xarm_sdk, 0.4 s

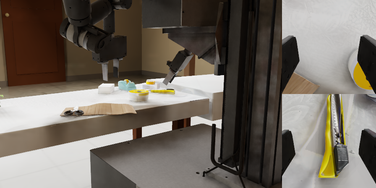R 415 -233 65, 46 31 -83, 57 -82 0, 59. L 424 70 110, 12 -8 -99, 28 -95 11, 52. Camera -644 644 265, 81 -55 -19, -56 -83 0
right.set_servo_cartesian([415.4, -232.8, 64.8, 179.7, -33.4, 34.8])
right.set_gripper_position(579)
left.set_servo_cartesian([423.6, 69.5, 109.9, 173.8, -5.4, 16.9])
left.set_gripper_position(514)

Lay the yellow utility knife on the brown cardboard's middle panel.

right.set_servo_cartesian([416.3, -236.9, 62.0, 179.5, -33.6, 34.5])
right.set_gripper_position(569)
left.set_servo_cartesian([426.2, 72.0, 112.5, 175.5, -3.3, 22.7])
left.set_gripper_position(496)
